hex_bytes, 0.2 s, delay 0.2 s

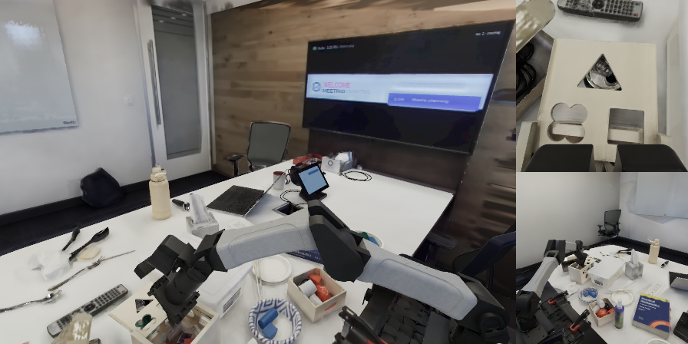R -187 554 447, -54 82 21, 42 4 91, 0. Camera 669, 1 34 94, 100 -3 0

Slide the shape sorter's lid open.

8387DC6D88047987FF9F2
